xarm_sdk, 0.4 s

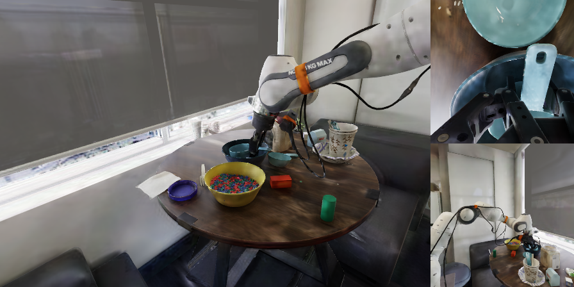R 738 22 44, 24 6 -97, -32 95 -2, 35. Camera 294 622 405, 68 -63 -38, -70 -71 -8
arm.set_servo_cartesian([738.5, 22.0, 43.9, -178.9, 14.3, -161.0])
arm.set_gripper_position(342)

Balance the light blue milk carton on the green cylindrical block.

arm.set_servo_cartesian([689.4, -13.3, 120.2, -180.0, 11.5, -167.8])
